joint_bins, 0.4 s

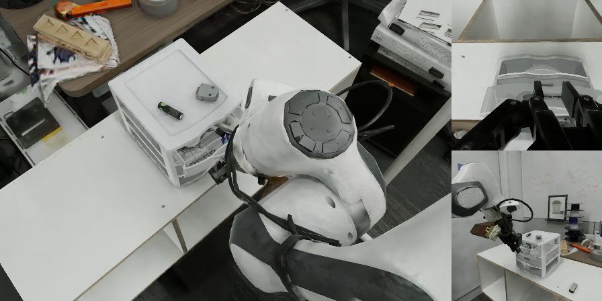R joints 4 -1 -12 -148 -5 171 -3, 541 -73 153, 40 -6 -92, 3 100 -5, 28. Camera 315 141 786, 35 -30 -89, -65 -76 0

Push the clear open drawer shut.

128 135 129 137 131 128 126 80
